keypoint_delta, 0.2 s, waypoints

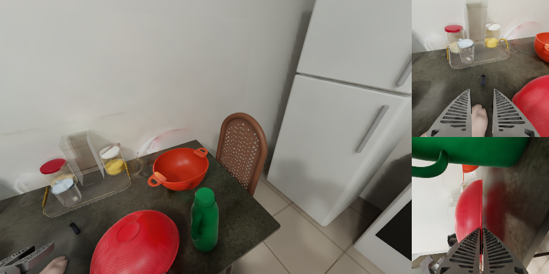R -121 611 186, -77 19 61, 15 98 -12, 3. L -498 549 241, -14 62 77, 98 -3 19, 46. Base. Camera 679, 0 53 85, 100 0 0

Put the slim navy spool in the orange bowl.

R498499500501505500499496501 L500500500496500499505500501 B500500500
